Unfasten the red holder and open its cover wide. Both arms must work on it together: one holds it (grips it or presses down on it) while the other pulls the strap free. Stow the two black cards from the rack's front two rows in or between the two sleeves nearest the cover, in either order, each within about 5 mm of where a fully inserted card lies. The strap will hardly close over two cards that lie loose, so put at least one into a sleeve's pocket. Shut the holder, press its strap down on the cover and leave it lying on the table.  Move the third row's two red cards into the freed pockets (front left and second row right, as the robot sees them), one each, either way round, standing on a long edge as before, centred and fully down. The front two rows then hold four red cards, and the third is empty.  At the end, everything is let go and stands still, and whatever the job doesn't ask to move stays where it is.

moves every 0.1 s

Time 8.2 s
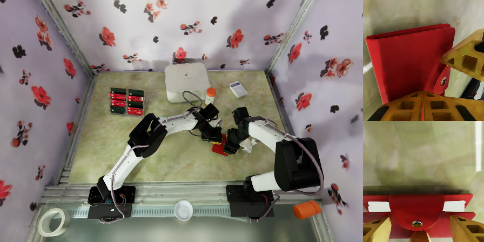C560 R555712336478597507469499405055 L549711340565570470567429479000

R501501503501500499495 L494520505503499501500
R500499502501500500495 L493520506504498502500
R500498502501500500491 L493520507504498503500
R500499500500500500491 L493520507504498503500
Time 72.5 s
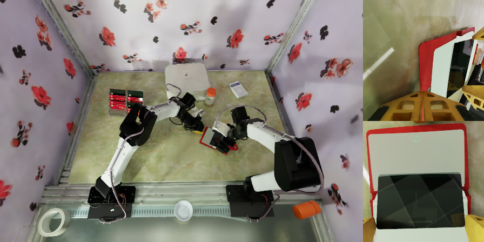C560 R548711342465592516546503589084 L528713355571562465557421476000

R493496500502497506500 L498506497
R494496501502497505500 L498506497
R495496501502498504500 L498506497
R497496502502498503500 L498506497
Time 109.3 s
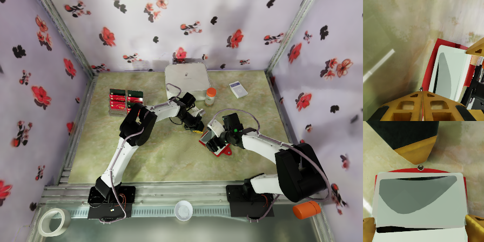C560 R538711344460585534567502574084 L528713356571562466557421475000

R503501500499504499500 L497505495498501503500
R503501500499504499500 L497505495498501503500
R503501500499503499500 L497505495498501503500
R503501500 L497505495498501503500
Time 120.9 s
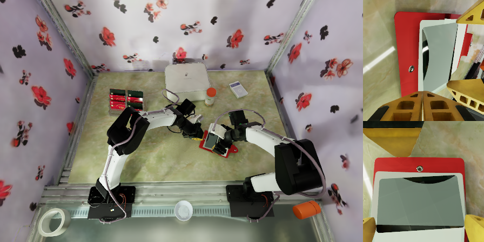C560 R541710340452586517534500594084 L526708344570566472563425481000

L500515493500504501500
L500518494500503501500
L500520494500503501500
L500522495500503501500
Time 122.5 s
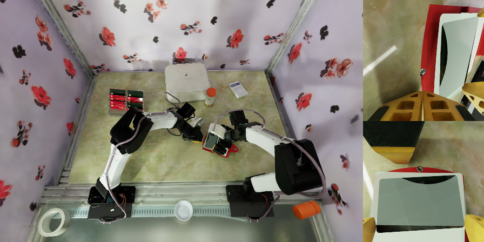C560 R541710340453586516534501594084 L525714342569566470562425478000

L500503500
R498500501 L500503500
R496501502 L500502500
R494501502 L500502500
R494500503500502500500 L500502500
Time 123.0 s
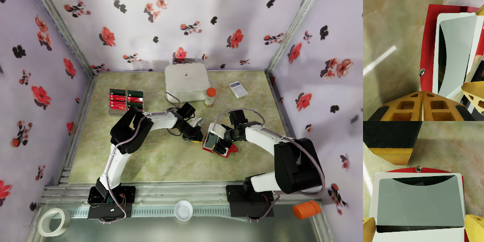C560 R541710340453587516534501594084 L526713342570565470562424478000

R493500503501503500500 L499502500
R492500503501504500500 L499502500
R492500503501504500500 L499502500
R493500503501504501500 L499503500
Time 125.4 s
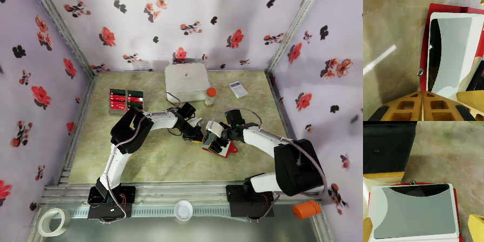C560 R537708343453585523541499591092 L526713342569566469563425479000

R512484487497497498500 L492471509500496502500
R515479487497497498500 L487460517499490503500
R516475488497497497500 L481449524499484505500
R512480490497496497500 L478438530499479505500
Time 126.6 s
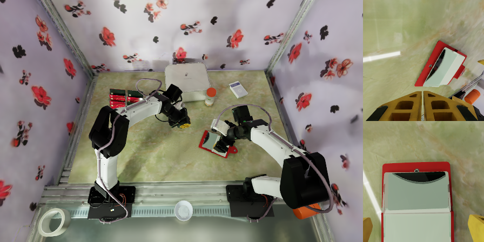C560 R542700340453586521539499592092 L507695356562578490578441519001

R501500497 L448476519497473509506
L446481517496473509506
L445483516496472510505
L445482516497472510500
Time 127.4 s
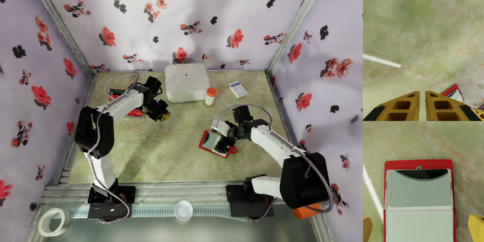C560 R542700339453586519539501592092 L478694367543590506569463562005

L445478515498472510505
L446475517500472510505
L446472519500472510500
L446472519500472510500
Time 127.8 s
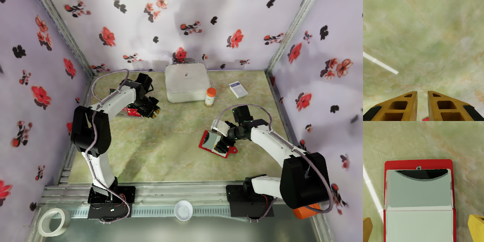C560 R542700339453586519539501592092 L466694371533594509557472577009

L445475518499472510500
L444481515498472511500
L444486513496472512505
L444490512495472512505
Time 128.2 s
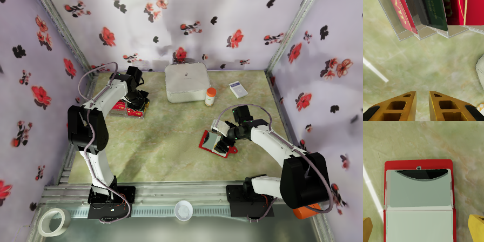C560 R542700339453586519539501592092 L450690378521597515537478590012

L444491512495473512500
L446490510495474512500
L457489506496479509500
L467493506497483508500
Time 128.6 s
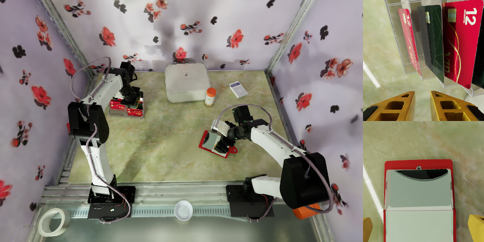C560 R542700339453586519539501592092 L439690382510599513520485597014

L474496506498487506500
L477497508499489506500
L480498508500491505500
L483496507500492504500
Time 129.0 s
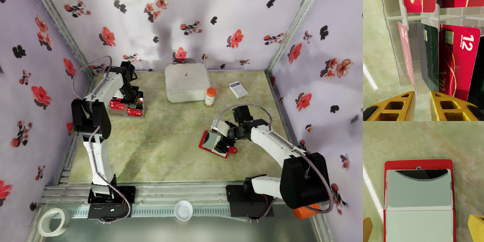C560 R542700339453586519539500592092 L436693385506599511515488598014

L485494506501493503500
L486493506501494503500
L486493505501494503500
L486494506502494502500
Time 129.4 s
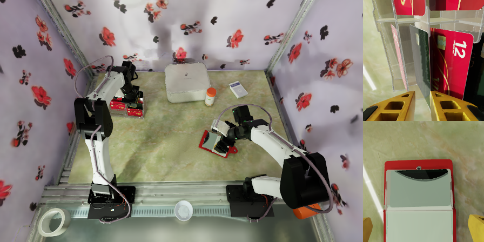C560 R542700339453586519539500592092 L436695388505599510514489598014

L486494506501494502500
L486492504502495502500
L486491504502495502500
L486490501502495502500
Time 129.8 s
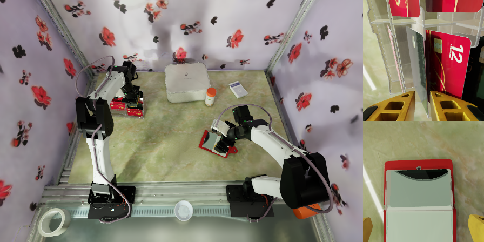C560 R542700339453586519539501592092 L436696389505599510514489598014

L486490501502495502500
L486489501502495502500
L486490501502495502500
L488490501502495502500
L492490500502497502500
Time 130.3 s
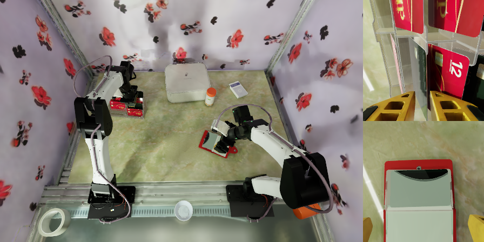C560 R542700339453586519539501592092 L433696389504599510511489599014

L498490500
L500490499
L501491499
L501492499
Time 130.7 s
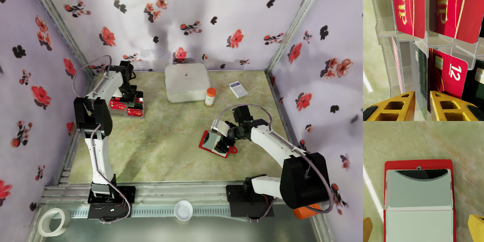C560 R542700339453586519539501592092 L432695389503599511510489599014

L501492499
L501494500
L501497500
hold
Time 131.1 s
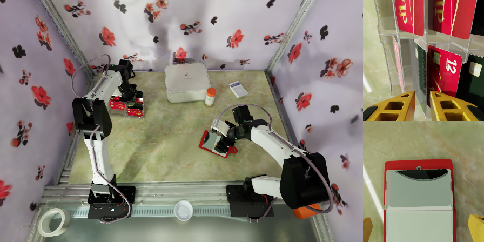C560 R542700339453586519539501592092 L432693389503599512510488599014

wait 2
R488498502501498504500 L501503502
R476495505503495509500 L501505503500499500500
R466492507504493513500 L500508503
R460491511505492516500 L500510503
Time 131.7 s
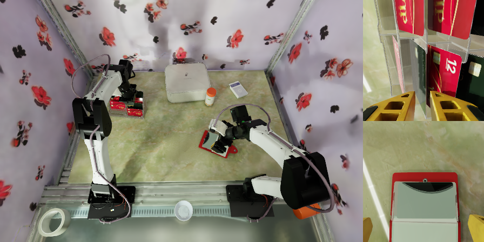C560 R538699339448584519536502593092 L432693389503599512509488599014

R458492512505492517500 L500512502
R458493513505492517500 L500514502
R457492514506492517500 L500515500
R457491514506492518500 L499516498
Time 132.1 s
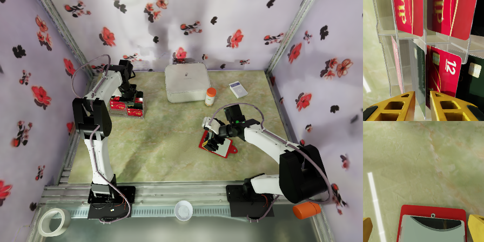C560 R527696341435574516528504596092 L432693389503599512509487599014

R457491514506493518500 L499514495
R460491513506493517500 L499509495
R468493511505495514500 L499506497
R473494509505495512500 L499506497
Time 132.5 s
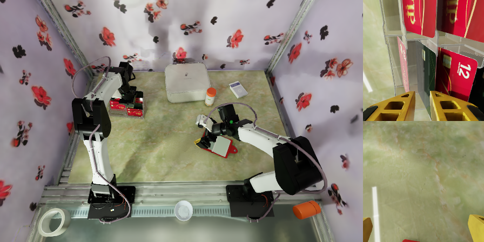C560 R515694343423562514521504598092 L432695387503599511509489599014

R476495508504496510500 L499507498
R478498507504496509500 L499507497
R481499506503496508500 L500507497
R483499506503497507500 L500506498
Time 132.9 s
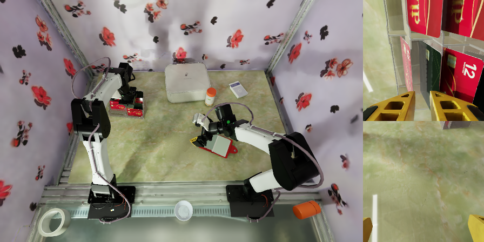C560 R510692345418556513518504598092 L432695386503599511509489599014

R486500505503497506500 L500506499
R489500504503498504500 L499508499
R492502504502498503500 L499511497
R494503503502498502500 L499512497
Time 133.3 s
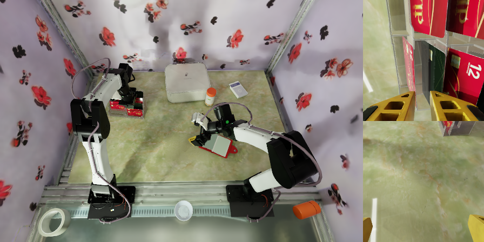C560 R508691345416553513517503598092 L432695385503599511509489599014

R494504502 L499513497
R495503503 L500510500
R495503503 L500508501
R496503502 L500507502
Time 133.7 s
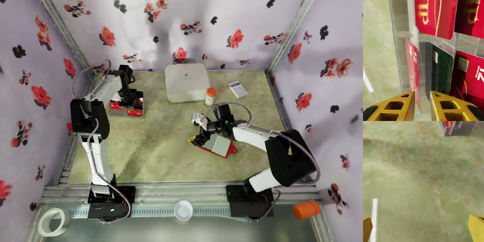C560 R508692345416553512516503599092 L432697384503599511509489599014

R497501501 L499507501
R498500501 L500507501
L500507500
L500505500
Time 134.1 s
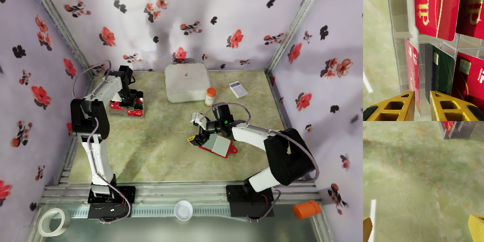C560 R507692346415551512516502599092 L432698384502599511509489599014

L499503501
hold
hold
hold
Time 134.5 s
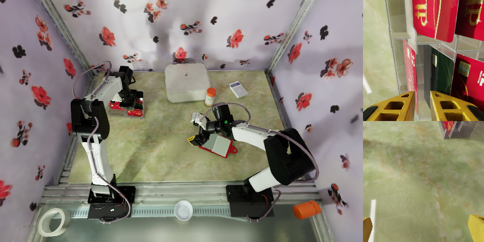C560 R507692346415551512516502599092 L432699385502599512509488599014

hold
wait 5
L500500499499500500495
L500500499499499500495
L500500499499499500495
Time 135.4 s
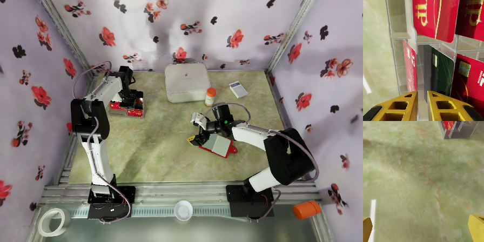C560 R507692346415551512516502599092 L432699385502599512508488599007

L500500499499500500495
L500500499499500500495
hold
hold
hold
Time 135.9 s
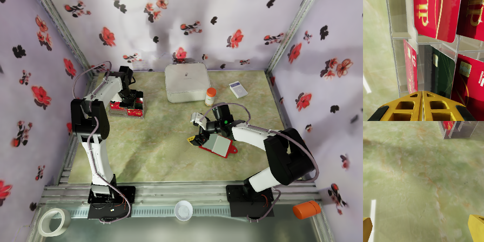C560 R507692346415551512516502599092 L432699385502599512508488599000

L500500500500500500508
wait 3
L501494500500501500504
L501487499
L501483503501501500514
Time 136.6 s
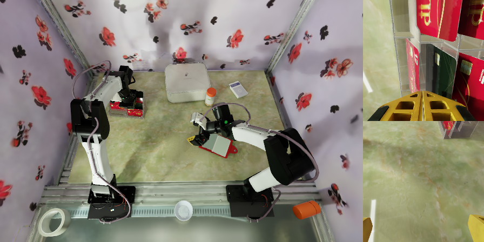C560 R507692346415551512516502599092 L432697384502599511508489599002

L501482507501501499512
L501487510500501499511
L502495511
L503505507497501500500
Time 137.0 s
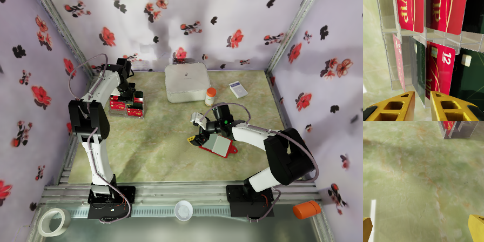C560 R507692346415551512516502599092 L432689389503599517508483598014

L502517503495501500500
L502522501494501500500
L501522501495501500500
L501521501497501500500
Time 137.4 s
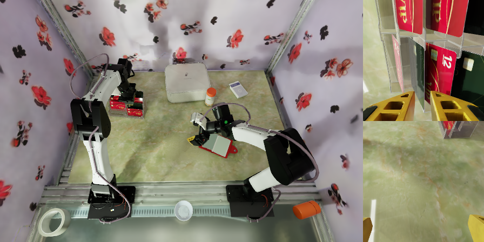C560 R507692346415552512516502599092 L432691389503599514508485599014

L501520501
L501522500
L501521500
L501519501
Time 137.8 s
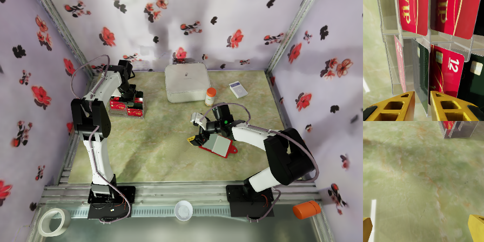C560 R507692346415552512516502599092 L432693388503599513508487599014

L501516503
L501515503
L500515502
L501515502
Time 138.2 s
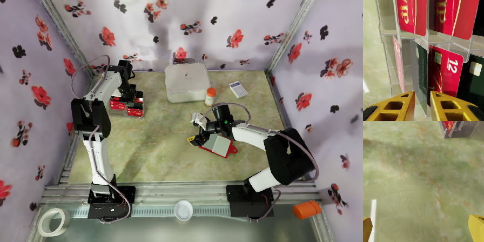C560 R507692346415552512516502599092 L432693389503599514508486599014

L501514502
L501512501
L500509500
L500504500
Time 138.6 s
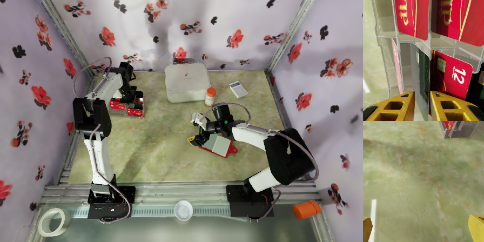C560 R507692346415552512516502599092 L432696389502599513508487599014

hold
hold
hold
hold
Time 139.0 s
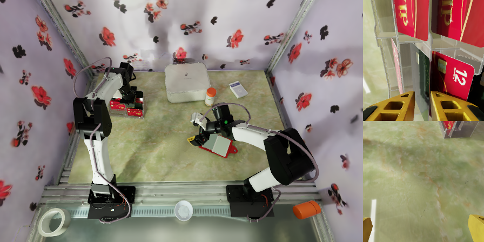C560 R507692346415552512516502599092 L432697389502599512509488599014

hold
hold
hold
hold
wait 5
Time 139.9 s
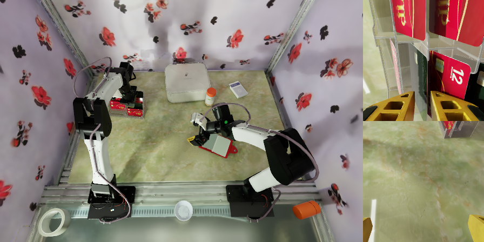C560 R507692346415552512515502599092 L432696389502599513509487599014

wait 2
L501502498
L501503497
L500504496499499500500
L500506496
L500505496
L500505496
L499505493
L499505490
L499505488
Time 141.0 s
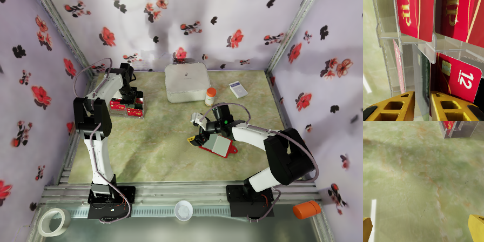C560 R507692346415552512515502599092 L432698388502599511509489599014

L499501489
L499497493
L499494494504499499500
L499493495503499499500
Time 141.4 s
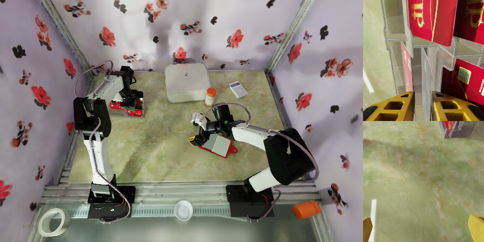C560 R507692346415552512515502599092 L432700386502600509509490599014

L499493495503499499500
L500493496
L501493496
L501493495
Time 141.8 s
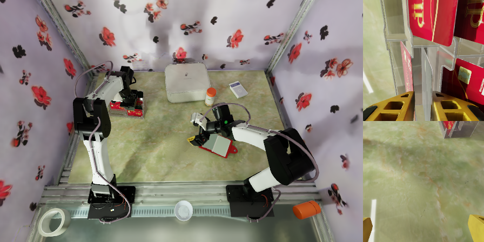C560 R507692346415552512515502599092 L432700386502599510509490599014

L500493495
L500494496
L500494500
L501495502
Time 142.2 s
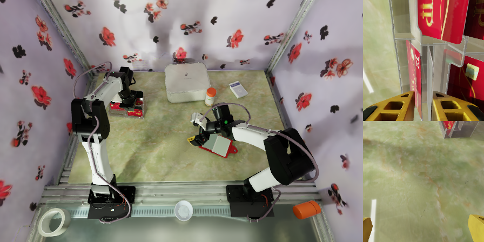C560 R507692346415552512515502599092 L432699384502599511509489599014

L500497502
L500498502
hold
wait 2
L500500500500499500495
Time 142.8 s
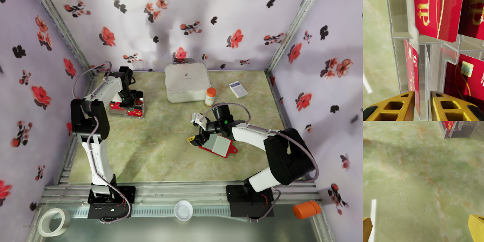C560 R507692346415552512515502599092 L432699384503599512509488599014

L500500501500499500495
L500500500500500500495
L500500500500500500495
L500500500500500500495
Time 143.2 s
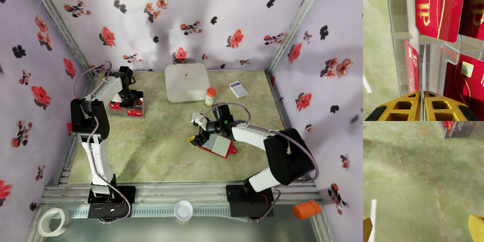C560 R507692346415552512515502599092 L432699385503599512508488599002

hold
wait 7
L500494499
L500487498
L500479498
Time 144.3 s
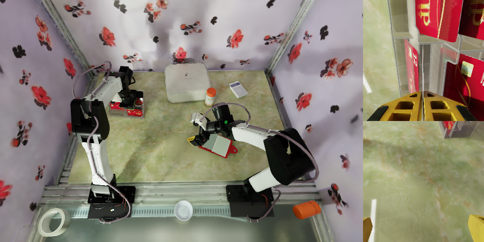C560 R507692346415552512515502599092 L432698384503599512508488599001

L500471499
L500465500
L500464498
L499475495
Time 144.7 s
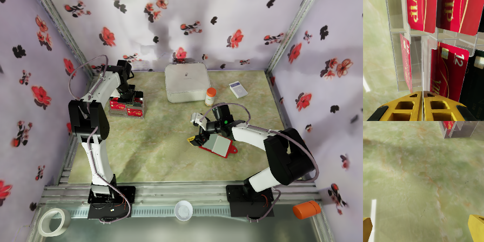C560 R507692346415552512515502599092 L432690386503599514508486599001

L499485493
L499493493
L500495496
L500494498
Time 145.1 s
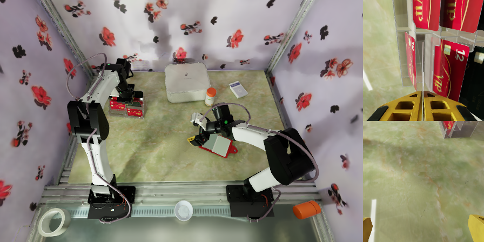C560 R507692346415552512515502599092 L432688385503599512508488599001

L500495499
L500497500
hold
hold
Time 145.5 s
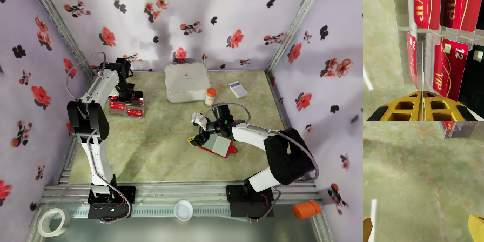C560 R507692346415552512515502599092 L432687384503599512508488599001

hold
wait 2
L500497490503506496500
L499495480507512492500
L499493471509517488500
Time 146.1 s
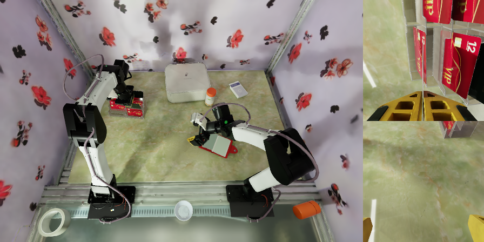C560 R507692346415552512515502599092 L432686379508599512512487598001

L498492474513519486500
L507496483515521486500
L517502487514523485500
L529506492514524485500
